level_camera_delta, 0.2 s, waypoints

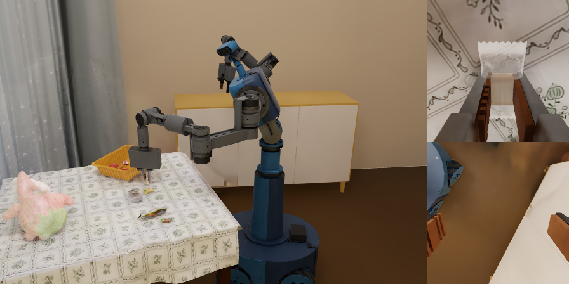R 70 572 2534, -11 99 0, -48 -6 87, 68. L -298 794 1685, 1 100 8, 99 0 -17, 13. Base. Head 35 43. Camera 818, 0 34 94, 100 0 0

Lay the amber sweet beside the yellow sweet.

R500500500500500500500 L500504500500499500516 B500500500 E500500
